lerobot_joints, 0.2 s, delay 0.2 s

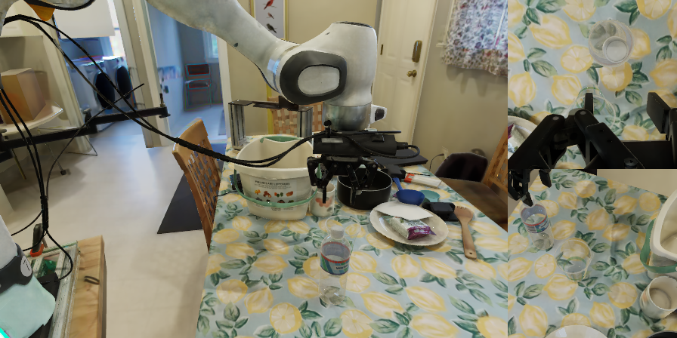R joints 5 30 -14 -100 10 130 -67, 659 -85 251, 0 1 -100, -82 57 0, 52. Camera 286 -528 600, 34 84 -43, 91 -40 -6
{"j1.pos": 5.2, "j2.pos": 30.4, "j3.pos": -14.5, "j4.pos": -99.7, "j5.pos": 10.1, "j6.pos": 129.5, "j7.pos": -66.7, "grip.pos": 62}

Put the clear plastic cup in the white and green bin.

{"j1.pos": 6.7, "j2.pos": 41.1, "j3.pos": -12.8, "j4.pos": -84.3, "j5.pos": 10.1, "j6.pos": 124.7, "j7.pos": -62.2, "grip.pos": 45}
